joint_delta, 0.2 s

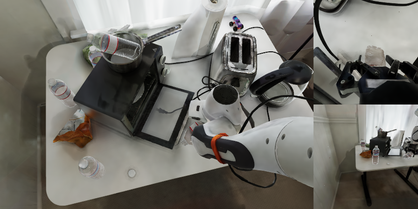R joints 7 22 -6 -132 -7 156 -101, 529 -4 16, 2 -7 -100, -95 -31 0, 88. Camera 322 268 856, 40 -10 -91, -26 -97 0

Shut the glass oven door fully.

R497492502492504501496500
